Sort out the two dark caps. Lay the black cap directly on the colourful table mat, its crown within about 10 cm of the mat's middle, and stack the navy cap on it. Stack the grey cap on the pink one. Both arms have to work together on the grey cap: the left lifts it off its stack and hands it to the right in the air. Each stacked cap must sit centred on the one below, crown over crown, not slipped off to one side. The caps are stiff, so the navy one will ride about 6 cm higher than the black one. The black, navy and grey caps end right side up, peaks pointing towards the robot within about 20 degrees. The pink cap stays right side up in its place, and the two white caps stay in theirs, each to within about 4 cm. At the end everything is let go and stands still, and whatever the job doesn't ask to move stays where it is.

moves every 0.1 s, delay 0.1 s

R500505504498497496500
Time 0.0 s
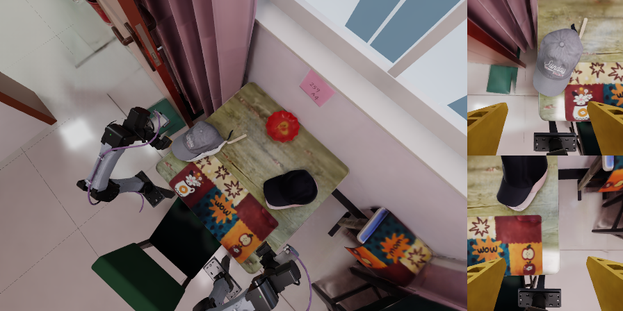C576 R543741209532589532568502427093 L421737337535587533569500427093

R500511509497495492500
R500516515495491486491
R502512517495489479491
R506509518495488474490
R510508520496488472495
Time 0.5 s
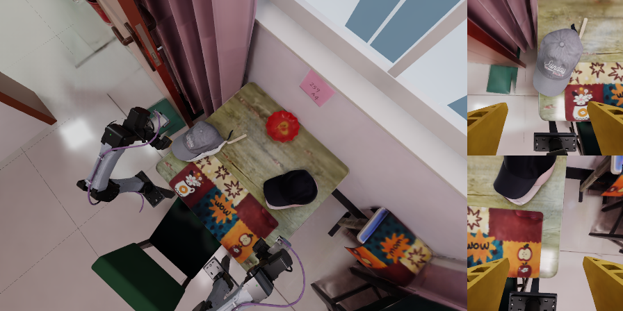C576 R540751214533590529576493435083 L421737337535587533569500427093

R513508521496488471492
R514507522496488470495
R514505523496488470493
R514503523497488470495
R514502524497489470492
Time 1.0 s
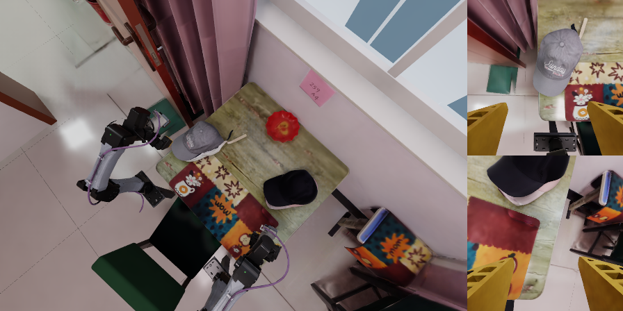C576 R538762222550582529582466454072 L421737337535587533569500427093

R514501524497489470494
R513500525498488469492
R513499525498488469495
R512498525499488470493
R512496527499488470495
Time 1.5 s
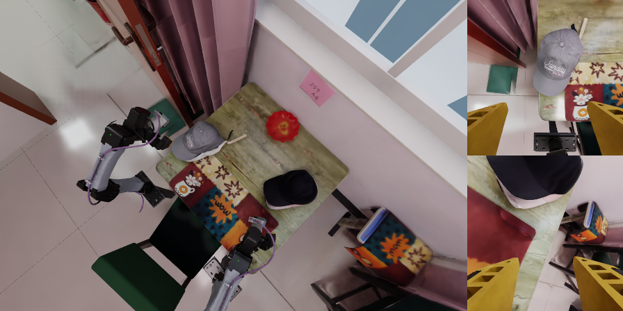C576 R538774230564570532577440476060 L421737337535587533569500427093

R512496528500488470492
R511499529499488471495
R510501530498487471493
R509499531499487471495
R508497531500487471492
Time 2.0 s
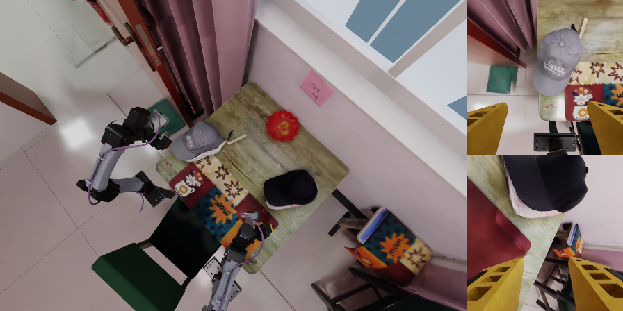C576 R539784237574554541560420498048 L421737337535587533569500427093

R508495531501487472494
R508494531502488473492
R508493530503489474495
R507485523506492480500
R507483521507494482500
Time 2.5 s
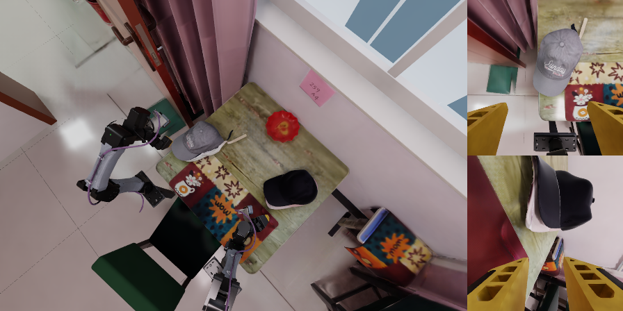C576 R539795246577541549538409517037 L421737337535587533569500427093

R507483520508494484500
R506492519506494486500
R506495515505495490500
R506490514506496492500
R506488512507497494500
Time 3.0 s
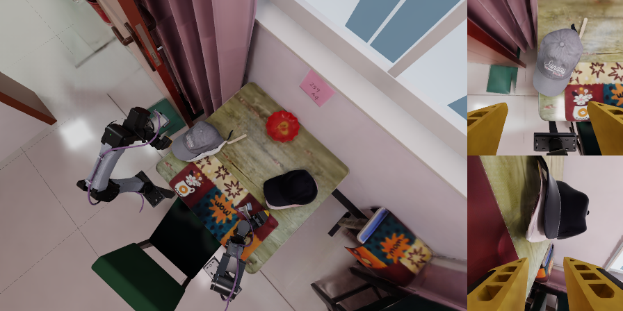C576 R541798251578532554525405520037 L421737337535587533569500427093

R507490511507498495500
R507492511506498495500
R507493512506498496500
R508491512506499496500
R508487512507499496500
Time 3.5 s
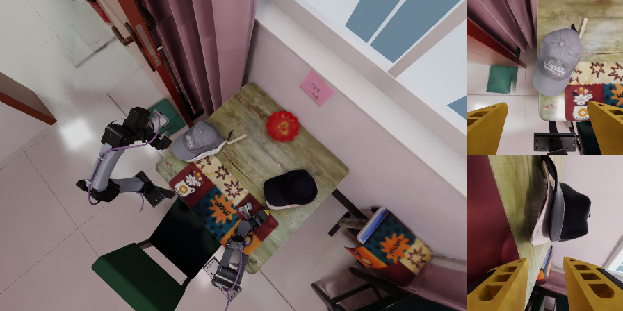C576 R542801251578530555522405521037 L421737337535587533569500427093

R507485511507499496500
R505485510507499497500
R505486509507499497500
R505487509506499497500
R505487509506499497500
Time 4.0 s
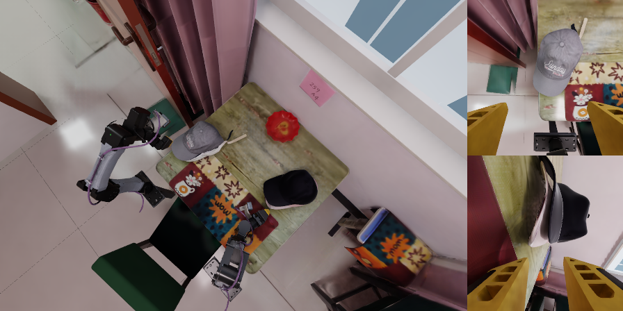C576 R542800252578528556521404519037 L421737337535587533569500427093

R504489507505500498500
R502492504503500499500
R501497502
hold
hold
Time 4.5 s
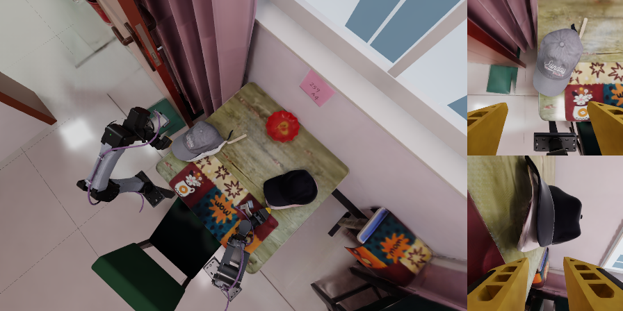C576 R543797254578524558519403515037 L421737337535587533569500427093

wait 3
R502501502
R505501504
R508502507
R509506508
R509510507
R507513505496499501500
R505513503496499501500
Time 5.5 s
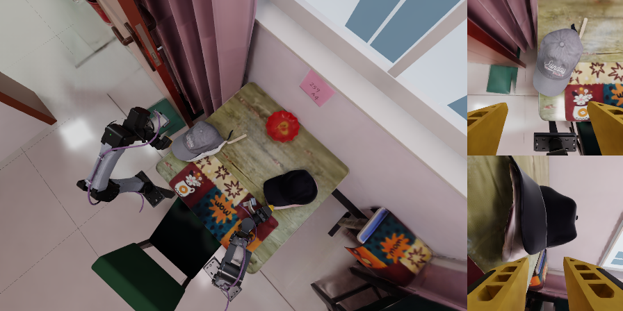C576 R547795258579521558518402511037 L421737337535587533569500427093

R504513504496499501500
R505510505497499501500
R506508505497499501500
R504508504497499501500
R502510502496499501500
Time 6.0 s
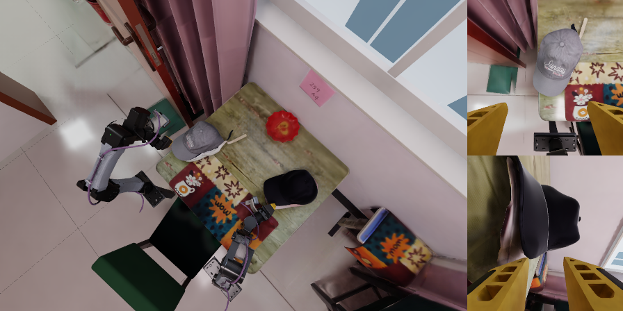C576 R550796260579521558518402511037 L421737337535587533569500427093

R500511501496499502500
R499511500496499502500
R499511500496499502500
R499511499496499502500
R499511499496499501500
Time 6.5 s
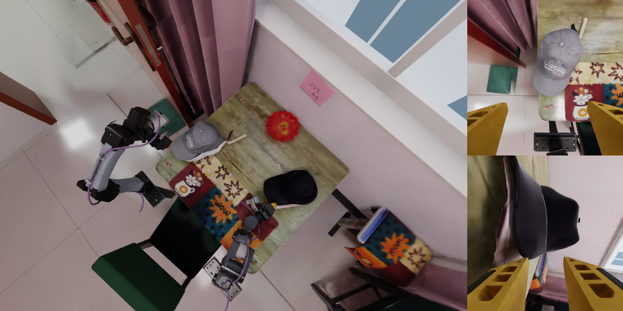C576 R551796260579521558518402511037 L421737337535588533569500427093

R499510499496500501500
R499508499497500501500
R499504500
hold
hold
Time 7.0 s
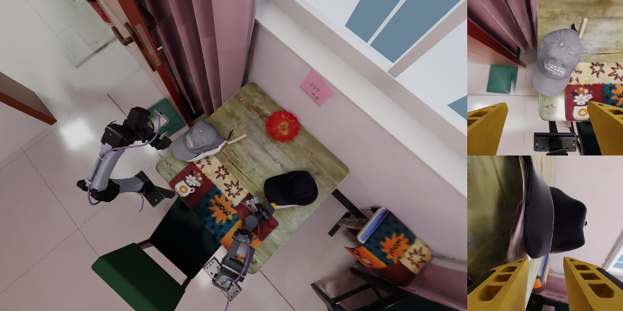C576 R551799260578524558519403515037 L421737337535588533569500427093

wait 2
R497498498
R495498496
R494497495
R492497493
R490496492
R489494492
R492491493
R496489494502501499500
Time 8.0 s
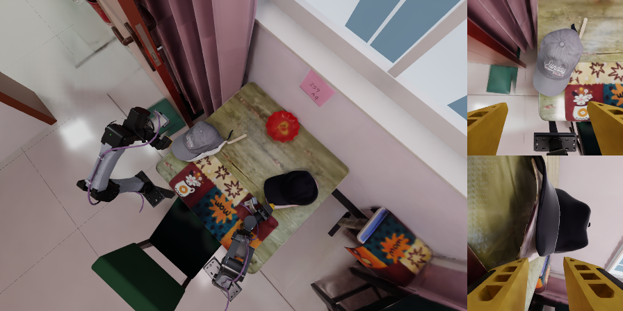C576 R548801259577527558520404517037 L421737337535588533569500427093

R498487494503502498500
R498487495503502498500
R498487495503502498500
R498487495503502498500
R499489496503501499500
R500492497
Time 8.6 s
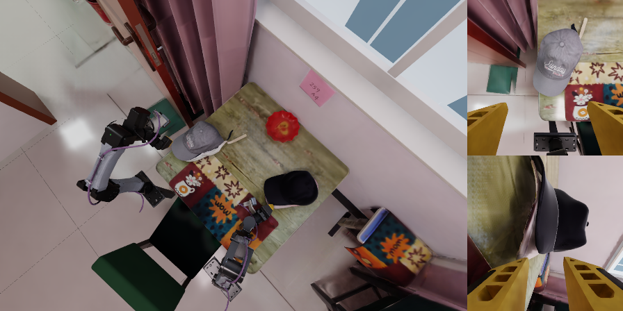C576 R548800258577526558520403517037 L421737337535588533569500427093

R500496498
R500498499
hold
hold
hold
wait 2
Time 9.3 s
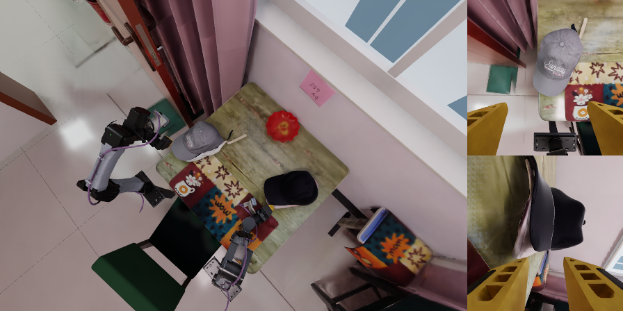C576 R547799258578525558519403516037 L421737337535588533569500427093

hold
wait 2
R494501506500501500500
R488502511499501501500
R482505524498504503500
R481508533496507505500
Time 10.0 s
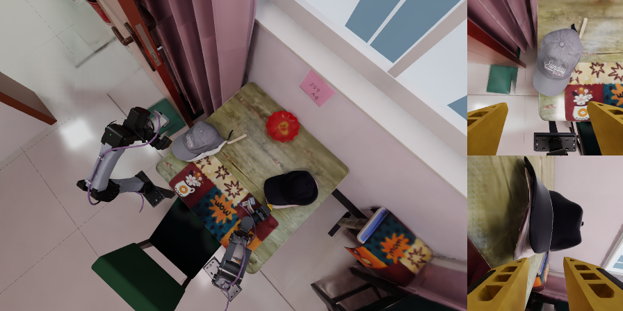C576 R545798260578524558519403515037 L421737337535588533569500427093

R484511539495510507500
R487520535491512509500
R494529519488511508500
R495538513485510508500
R495541510484510508500
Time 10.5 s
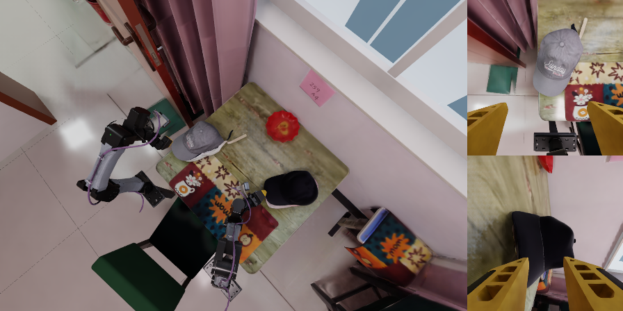C576 R538793277580525554525404508037 L421737337535588533569500427093

R493536514485509507500
R494530510488506505500
R498529506488505504500
R502530504488505504500
R503528506488505503500
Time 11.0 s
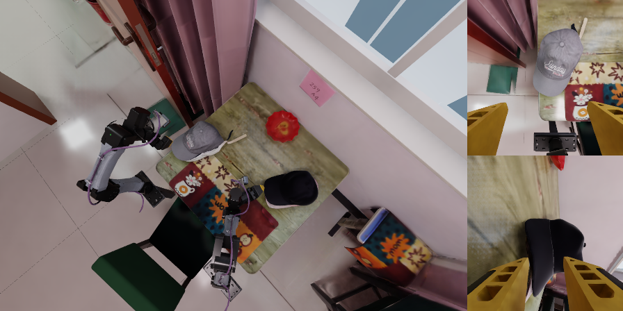C576 R536797283582533547532406511037 L421737337535588533569500427093

R502525506490504503500
R503524503490503502500
R505524501490502502500
R507523501490501501500
R508522501491501501500
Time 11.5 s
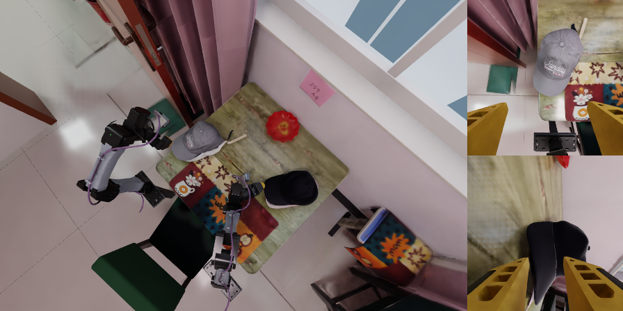C576 R537799286582536544534407512037 L421737337535588533569500427093

R506521501491501501500
R505521499491501501500
R504522498491501501500
R504522498491501501500
R504522498491501501500
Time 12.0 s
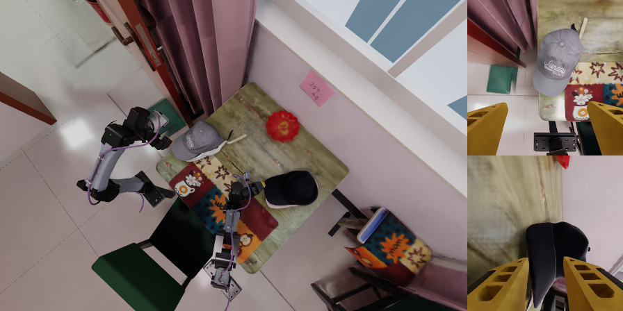C576 R537799287582536544534407512037 L421737337535588533569500427093

R504519497492501501500
R502511497495500500500
R501504499
hold
hold
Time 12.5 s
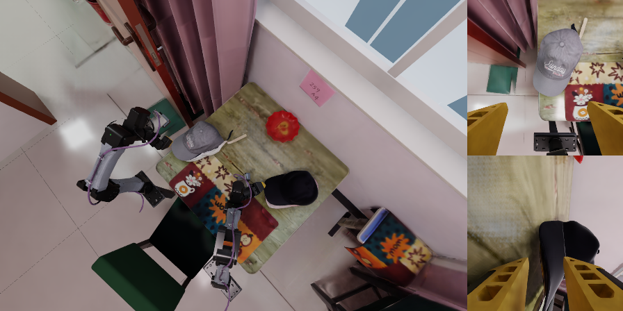C576 R538805286582540541536408519037 L421737337535588533569500427093

R502498502
R503497504
R504496506
R504496506500500500500
R503498504
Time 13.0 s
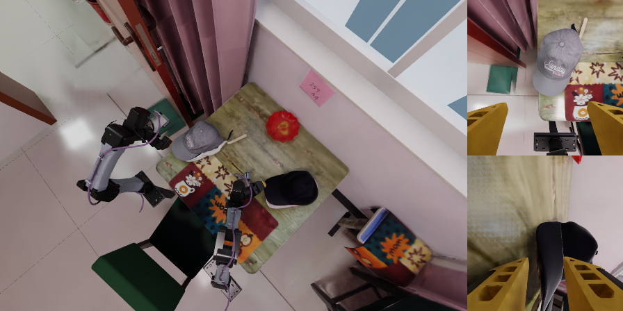C576 R539804287582539541535408518037 L421737337535588533569500427093

hold
R500503499
R499503499
R499503499
R499503500
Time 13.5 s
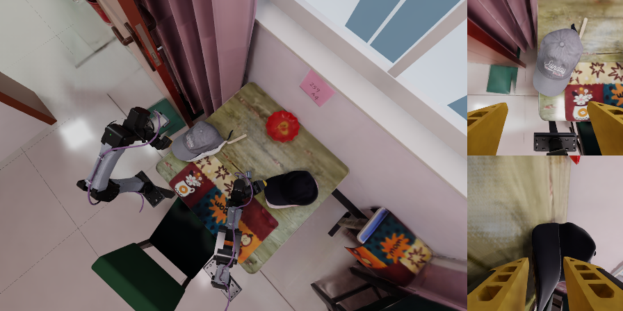C576 R540803288583539540535408519037 L421737337535588533569500427093

R499502500
hold
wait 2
R501500501
R503499502
R506498503
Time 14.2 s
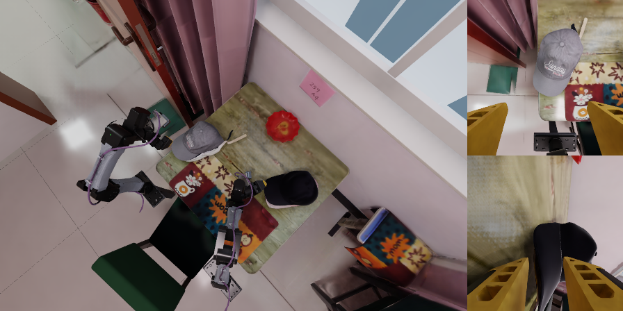C576 R540803287582540540535408519037 L421737337535588533569500427093

R508497505
R506497505
R504497505
R502498504
R501498503
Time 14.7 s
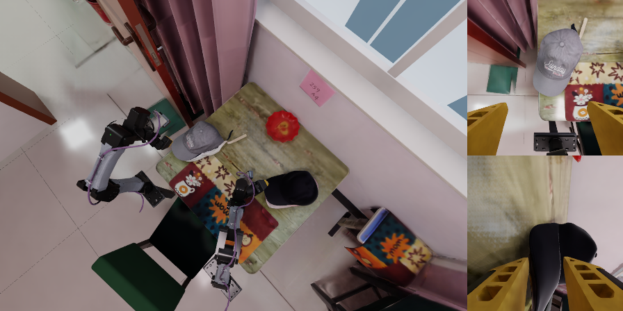C576 R542803288582540540535408520037 L421737337535588533569500427093

R501498503
R501498502
R501498502
R501498502
R501498502
R501498502
hold
